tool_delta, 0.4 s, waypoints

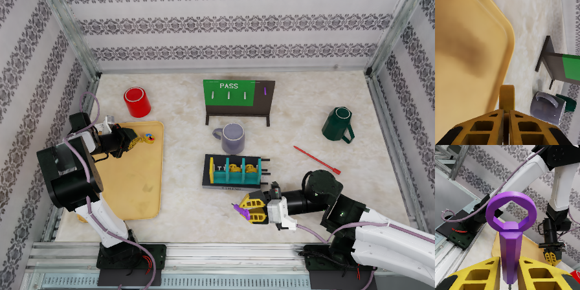R 40 711 248, -99 5 -10, -11 -58 81, 12. L -304 882 561, 63 57 53, 47 -82 32, 4. Camera 963, -3 86 51, 100 3 0

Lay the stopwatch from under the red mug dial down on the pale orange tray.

R500500500500500500488 L530479512505506497496
